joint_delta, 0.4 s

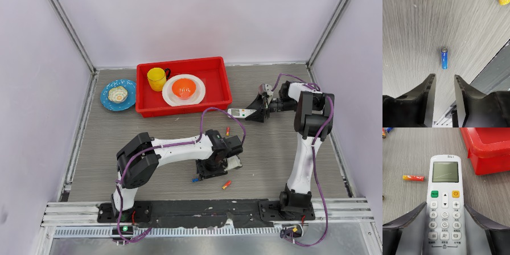R joints -8 133 95 -72 -76 -107, 407 -204 57, 5 97 -22, 100 -7 -7, 47. L joints -67 112 84 -64 -1 8, 129 9 54, -1 4 -100, -97 -25 0, 27. Camera -176 18 947, 50 3 -86, -1 -100 -4

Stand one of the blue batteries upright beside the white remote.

R476542526501515447489 L500500500500500501501
